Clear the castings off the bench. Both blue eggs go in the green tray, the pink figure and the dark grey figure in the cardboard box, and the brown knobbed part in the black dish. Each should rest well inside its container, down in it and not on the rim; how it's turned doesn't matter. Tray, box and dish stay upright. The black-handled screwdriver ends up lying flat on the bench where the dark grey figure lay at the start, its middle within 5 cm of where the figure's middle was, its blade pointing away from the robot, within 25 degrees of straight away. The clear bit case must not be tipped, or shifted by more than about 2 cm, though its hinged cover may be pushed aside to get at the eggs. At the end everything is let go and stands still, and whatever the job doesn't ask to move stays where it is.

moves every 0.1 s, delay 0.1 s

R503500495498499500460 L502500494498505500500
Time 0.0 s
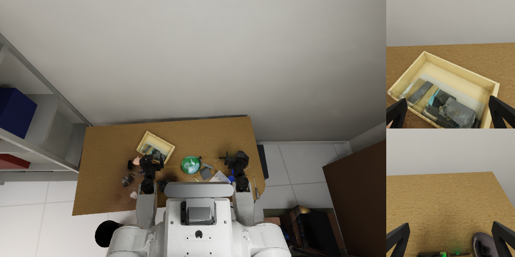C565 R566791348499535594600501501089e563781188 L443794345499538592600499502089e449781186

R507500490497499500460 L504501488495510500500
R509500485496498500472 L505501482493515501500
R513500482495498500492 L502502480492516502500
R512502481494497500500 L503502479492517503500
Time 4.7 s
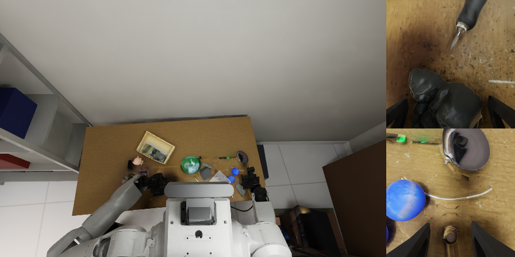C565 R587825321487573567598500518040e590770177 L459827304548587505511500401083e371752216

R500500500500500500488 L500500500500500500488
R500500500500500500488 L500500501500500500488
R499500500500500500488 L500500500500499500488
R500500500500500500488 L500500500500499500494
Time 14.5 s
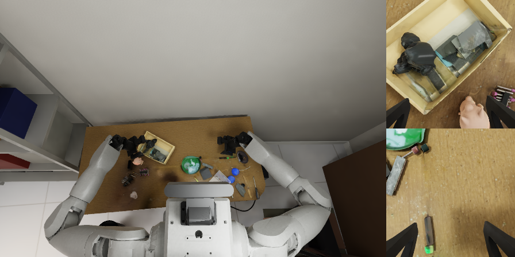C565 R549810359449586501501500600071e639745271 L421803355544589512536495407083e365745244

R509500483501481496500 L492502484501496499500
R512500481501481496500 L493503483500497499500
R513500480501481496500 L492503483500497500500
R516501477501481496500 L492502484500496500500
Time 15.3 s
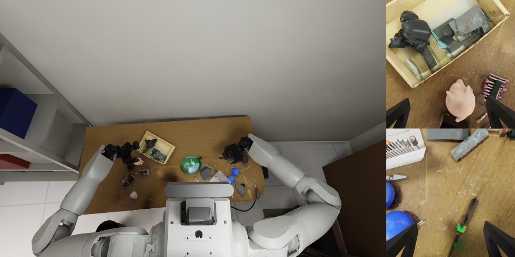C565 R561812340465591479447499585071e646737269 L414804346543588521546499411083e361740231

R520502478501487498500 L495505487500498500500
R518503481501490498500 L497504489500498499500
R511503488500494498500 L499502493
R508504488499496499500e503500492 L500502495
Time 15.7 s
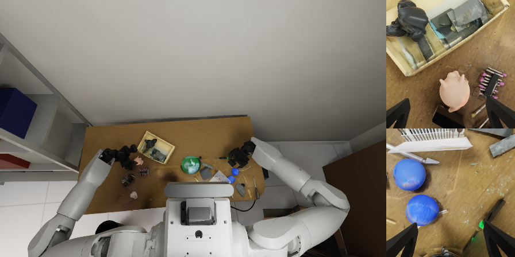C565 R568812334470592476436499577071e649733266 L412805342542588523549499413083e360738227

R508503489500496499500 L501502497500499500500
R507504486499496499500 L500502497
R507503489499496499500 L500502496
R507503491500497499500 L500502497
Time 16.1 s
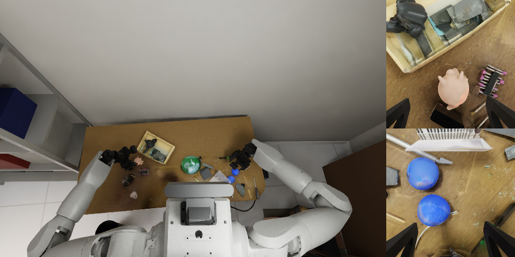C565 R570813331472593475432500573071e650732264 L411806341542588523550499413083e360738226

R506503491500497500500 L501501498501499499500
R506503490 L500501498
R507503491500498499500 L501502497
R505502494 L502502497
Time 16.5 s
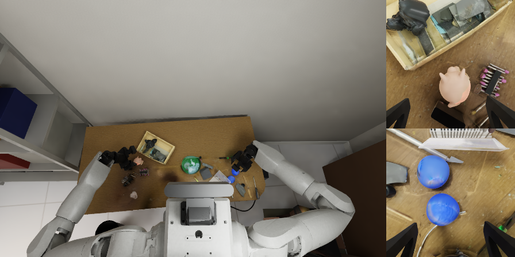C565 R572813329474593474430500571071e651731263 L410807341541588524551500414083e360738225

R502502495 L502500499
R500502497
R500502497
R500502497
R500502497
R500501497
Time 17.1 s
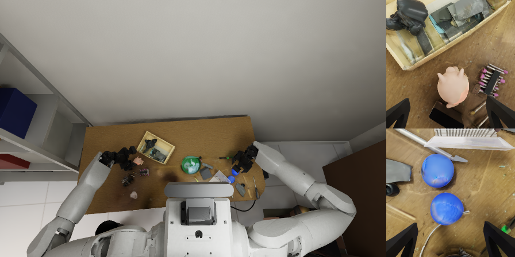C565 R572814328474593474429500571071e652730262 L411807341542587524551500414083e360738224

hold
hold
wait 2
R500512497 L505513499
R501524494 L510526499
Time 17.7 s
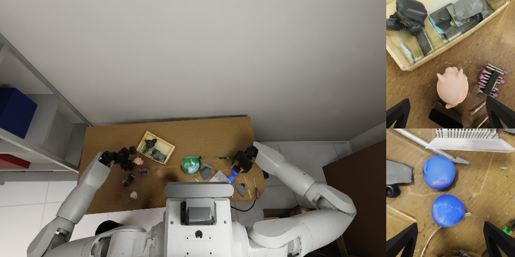C565 R572814328474593475429499570071e652731262 L411808341542587525550500414083e361740224

R499530492 L510532499
R496529494 L505529504
R494520498 L500520507
R495514500 L499512507
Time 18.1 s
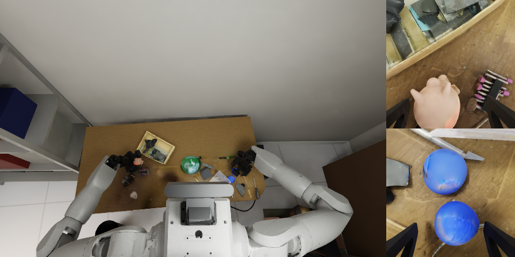C565 R572825325475593474429500570071e650734261 L416820339543587523550498414083e365745225

R497506501500500501494 L499505504501499501494
R499502502500500500494 L498502503500499501494
R498500501500500500488 L498501501500500501488
R498500501500500500488 L498500501500500501488
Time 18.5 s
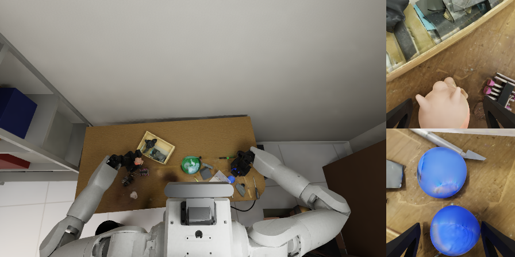C565 R572827325474593474429500570061e650735261 L415821341542587525551500414072e366747225

R498500502500500501488 L498501500500500500488
R499501501500500501488 L498501501500500500488
R499500501500500500488 L498501500500500500488
R499500501500500500488 L499500501500500501488
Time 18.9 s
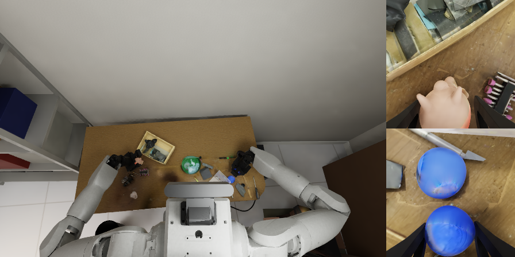C565 R572827325474593474428500570049e649735261 L415821341542587525551500414051e366747225

R499500501500500500494 L500500500500500500488
R500500500500500500494 L500499500500500500488
R500500500500500500494 L500500500500500500494
R500500500500500500504 L500500500500500500494
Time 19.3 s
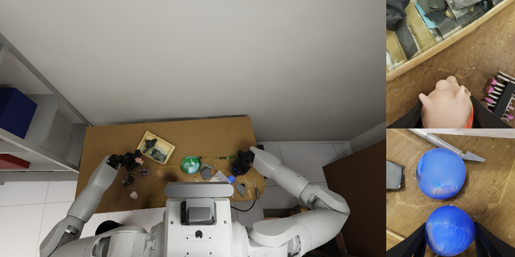C565 R572827325474593473428500570049e649735261 L415821341542587525551500414047e366747225

R500494500 L500493500500500500494
R500487500 L500487500500500500504
R501476500 L501476500
R501467501 L500468500
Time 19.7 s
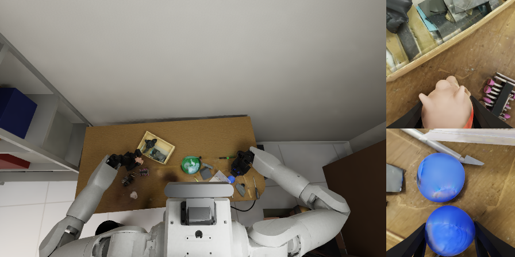C565 R571824324474592472428501569049e650734261 L415817341542587525551500414047e365746225

R504476504 L500478500
R504489504 L500493499
R503498500 L501501498
R501500498 L501502498
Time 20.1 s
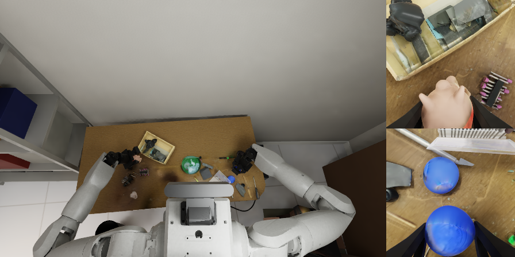C565 R572817326474593474428499570049e652731261 L415811342541587525551501414047e363742225

hold
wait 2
R498486500 L503492501500499500500
R494472500 L506484503500497500500
R482471502 L514484508500496500500
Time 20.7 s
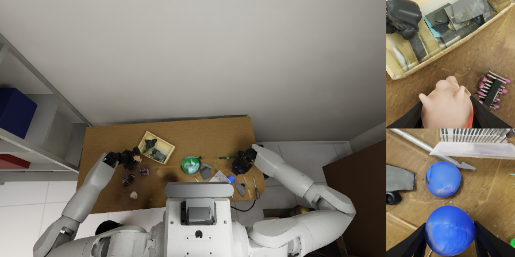C565 R570814323474592472428501569049e651731262 L415810341541588525553499415047e364743226

R474475509 L520489513501495500500
R471482508 L520492515502496499500
R463488506 L522494514501496499500
R461493505 L521497515501495500500
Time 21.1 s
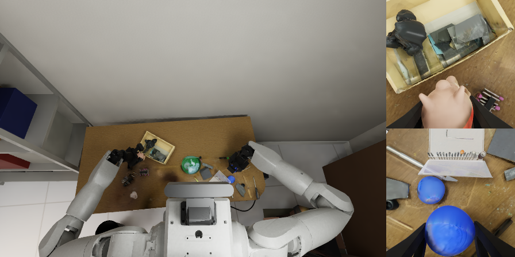C565 R561806326475593473429501570049e649733266 L422807345539588527559498419047e367748228

R463494506 L521495516502495500500
R462495506 L522495515501495499500e511514513
R462497507 L522496515501495500500e512513514
R464498506 L520495515501496500500
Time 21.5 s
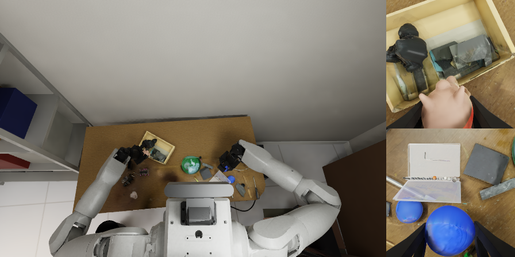C565 R547805327475593473429501570049e642740272 L430808350537588529565499424047e372755232

R463498506 L520494517502495499500
R463498507 L521496517502495500500
R465498508 L521498514501495500500
R463497507 L522498514500495499500
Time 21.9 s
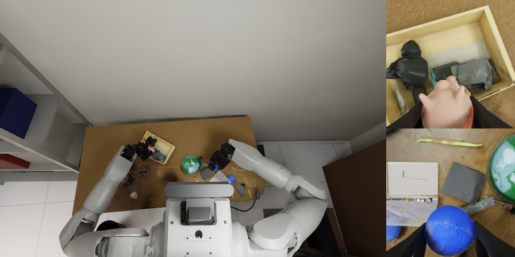C565 R533805329474593473429500570049e634746279 L440808356535587534571499429047e375757238

R463498506 L515495516500495500500
R465499506 L505489525503494504500e482471536
R463500507 L512492524503494502500e491480535
R463502507e475507523 L518497521502494501500e498488532
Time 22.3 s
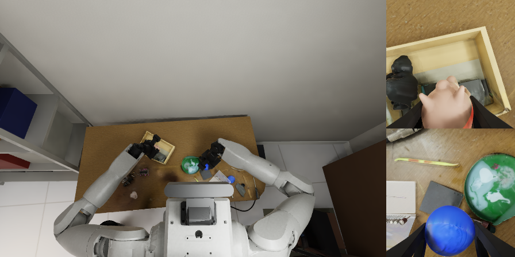C565 R520806330474593473429501570049e624751285 L446808359532588535575499433047e371751248

R465502507e477504522 L518499519501494500500
R466503509 L515502518501494500500
R465506510 L514508517502494500500e512508515
R467509507 L513511511501496500500
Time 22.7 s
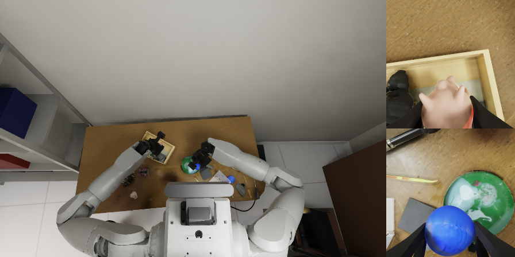C565 R507809332475593473429501570049e615755291 L452811365528588539580500440047e373751256

R470517503 L508513506
R476521504 L502512504
R482521505e483505507 L499511503501499500500e495491508
R487514502e489502506 L498508502e492487510
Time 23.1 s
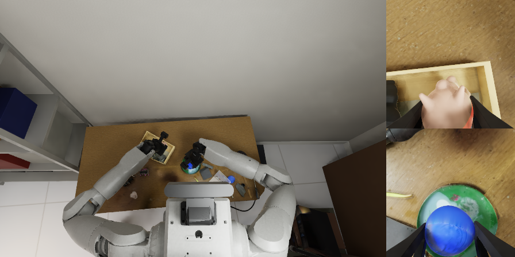C565 R497816333474593474429500570049e606758294 L456817365529588538581499441047e375753259

R494512501 L496501505
R496509504 L493497511503499501500
R498510504 L496501506
R498510502 L498504502e494488509
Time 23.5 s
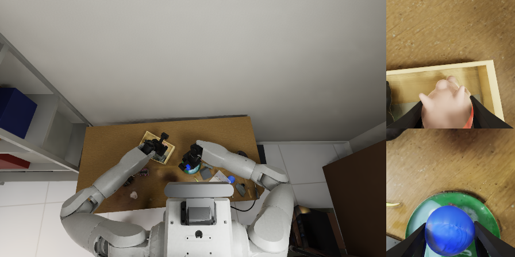C565 R496821333475593474429500570049e604760295 L455818366529588539581499442047e373750261

R498508501 L498503502e492485511
R498506499 L496498504
R499506500 L493497507
R499507501 L496502503
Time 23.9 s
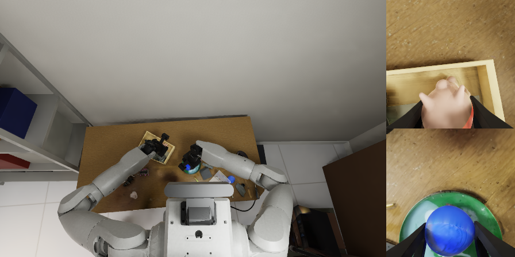C565 R495824333474593473429500570049e603760294 L455820366529588539581499441047e372747263

R499508501 L498504502e496491508
R499506499 L498503502e495489509
R498503499500500500515 L496499503499500501524
R499501500500500500515 L495500502500499501524
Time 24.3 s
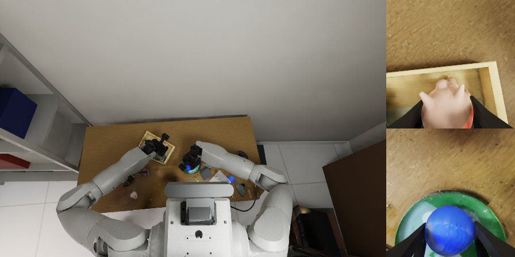C565 R495826333474593473429501570053e602761294 L455821366529587539581500442054e371745265

R499500501500500500511 L497499501500499500516
hold
hold
hold
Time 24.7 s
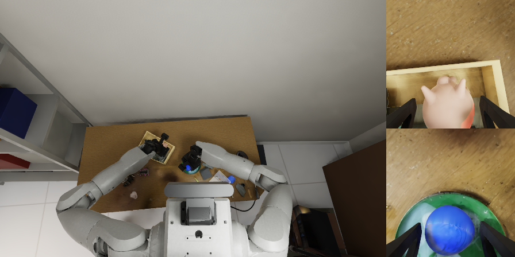C565 R495826333474593473429501570063e602761294 L455821366528588539581500442069e371745265

hold
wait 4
R500489500 L500494501
R500479500 L500489500
R502469499 L500482500
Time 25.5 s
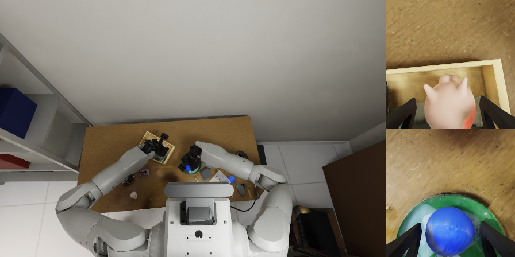C565 R494824332475593472428501569063e603760295 L454819366528588539582499442069e370744265

R504462503501501501500 L500479500e492485506
R517467502501503501500 L501478501e491482508
R527475498500504500500 L499475504
R537486494499504500500 L498474506
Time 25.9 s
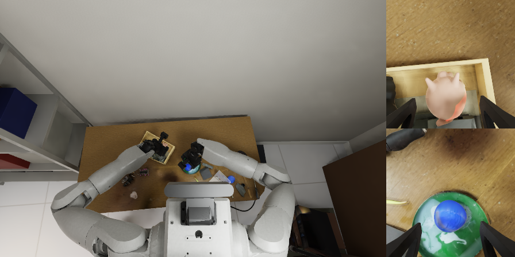C565 R498810333472593475430499571063e609757294 L454812366528588539582499442069e367739267

R540493492499503500500 L499477501
R541498490498503500500 L496480500501501500500e490482502
R540500490498503501500 L494481500502501499500e488478502
R540500491499503501500 L486479504
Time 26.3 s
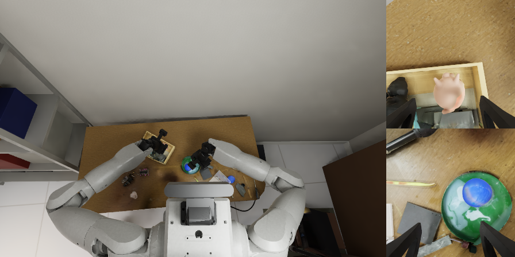C565 R512807330470592474433499574063e621752288 L453805365529588539581499442069e365734267

R541501490498502501500 L483479506
R540502489498502501500 L483486502502500499500
R540502490498502501500 L483489501
R540501489498502502500 L480492501e489480495
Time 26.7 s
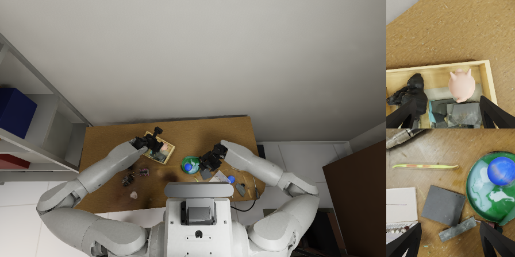C565 R527808327468591473435500576063e633747279 L447798366530586541581499442069e360727265

R540501490498502502500 L479493502e489480495
R540501490497502502500 L478491505502499500500
R540501490497502502500 L478492506503499499500
R539501490497502502500 L477498501
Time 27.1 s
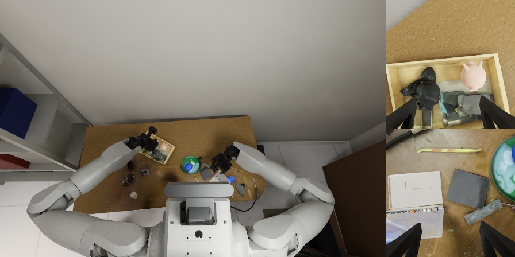C565 R541808324463588471437499578063e643740271 L440795367531585543581499442069e357721262

R540501490497502502500 L476500501501500500500
R540501490497502502500 L476501502
R540501491497501502500 L477502502502499500500
R526502494 L485502501
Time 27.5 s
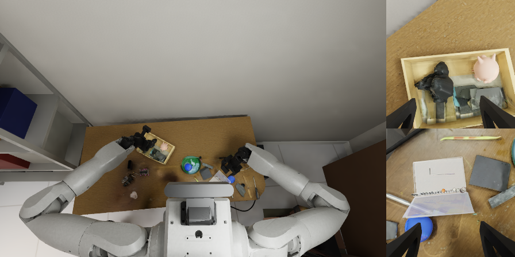C565 R556807321460586468437500578063e650733264 L431795368532584545582500442069e354718259

R522504495498501501500 L487503499
R520504495498501503500 L488504499
R521504494498501503500 L487504500
R520504496 L490504500
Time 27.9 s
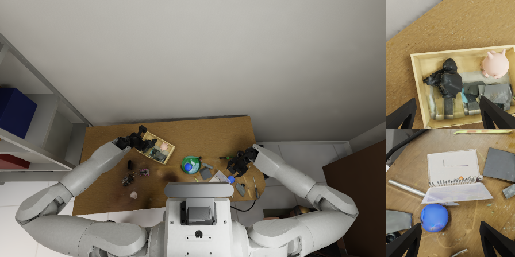C565 R563809319457584466438500578063e653729260 L427795368532583545582499442069e353716257

R513505498499501501500 L492505500
R508507498e500503494 L495506499501501500500
R506508497499501501500e499505494 L496507499
R505509494498500501500 L495506499
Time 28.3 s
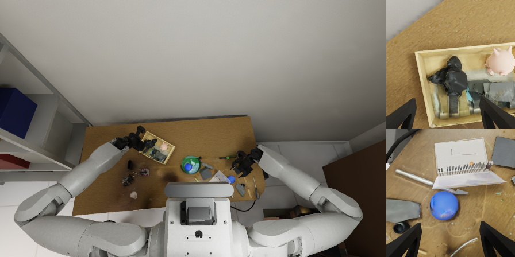C565 R568810320455583467440499580063e655727257 L425797368532583545581500442069e353715256

R504509494 L495505500
R504507497498500501500 L496504500
R504506498 L496505499
R504506498 L496505499
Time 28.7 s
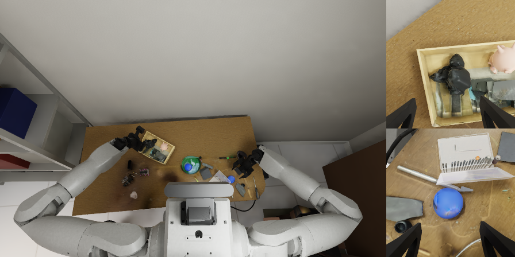C565 R570813319455582465439500579063e654728256 L424798369532583546582500442069e353715256

R502504497 L497504499
R501502497 L498503499
L499502499
L499502499
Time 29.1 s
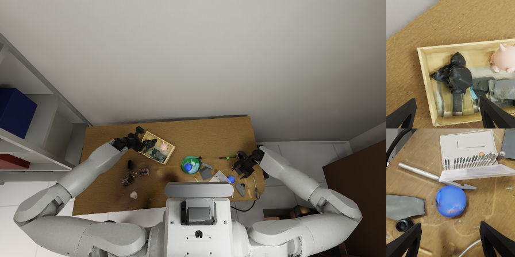C565 R570814318455582465439500579063e654728256 L423798368532583546582500442069e353715256

L499502499
L499502499
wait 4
R493511497
R486523493
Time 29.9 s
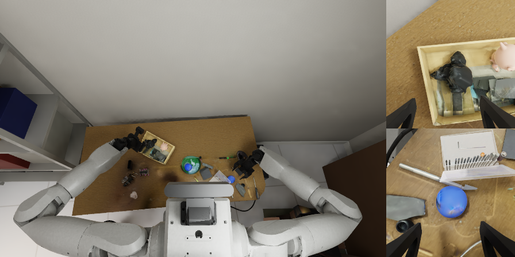C565 R570815318454582465439500579063e654730256 L423799368532583545581500442069e353715256

R483529489
R483528488
R489520493
R494514497
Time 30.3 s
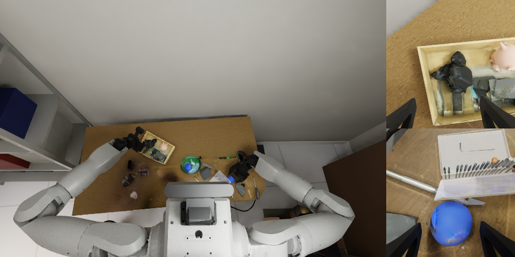C565 R564826313454581464438501579063e651734256 L423799368532583545581500442069e353715256

R497506500500500501494
R500502501500500500494
R500500501500500500488
R500500501500501500488
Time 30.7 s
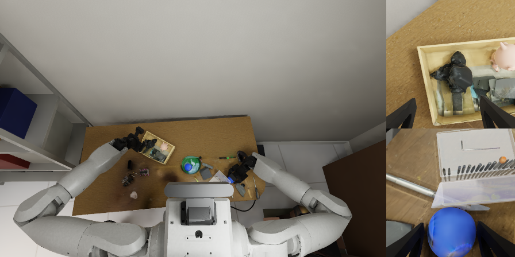C565 R564827313454581464439500579053e650736256 L423799368532583545581500442069e353715256

R500500501500501500488
R501500501500500500488
R500500501500500500494
R500500501500500500494
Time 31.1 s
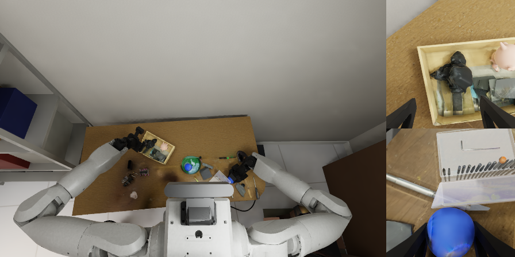C565 R563827313454581464439500579047e650736256 L423799368532583545581500442069e353715256

R503494503500500500494
R506487505500500500504
R510479508
R513474510
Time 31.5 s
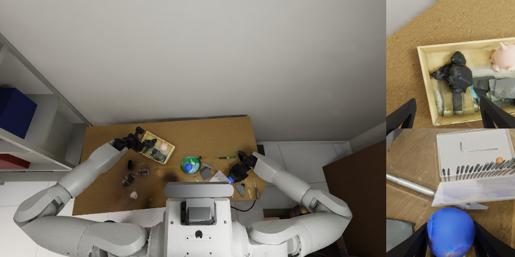C565 R565825313454580463439501579047e651735256 L423799368532583545581500442069e353715256

R510481509
R505491505
R500497501
R498499499
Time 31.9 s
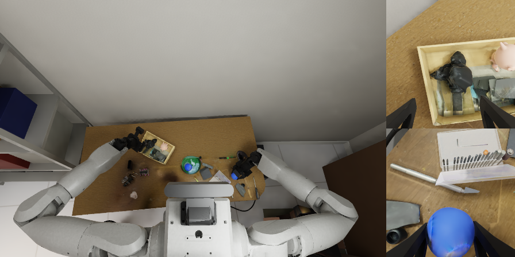C565 R568820317454582465440500580047e653731256 L423799368532583545581500442069e353715256

R498499499
hold
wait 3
R499490501
R498480501
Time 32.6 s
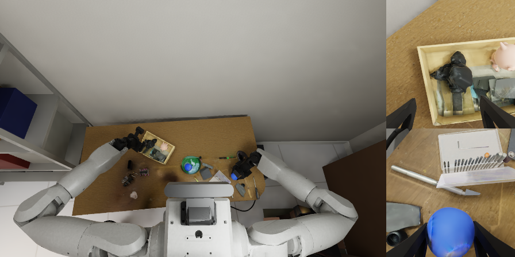C565 R567819316454581464439501579047e653731257 L423799368532583545581500442069e353715256

R490474506501498500500
R485473513
R475479518501498499500
R467485518501497500500
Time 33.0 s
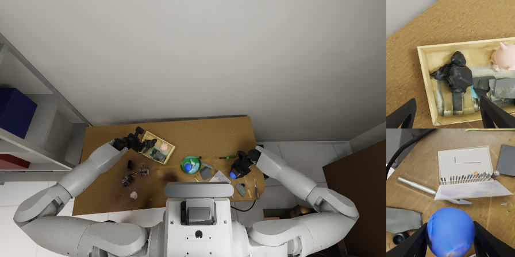C565 R562809318456581462437502577047e651732260 L423799368532583545581500442069e353715256

R462491518501497501500
R463495518
R465498518501498500500
R466499518501497500500
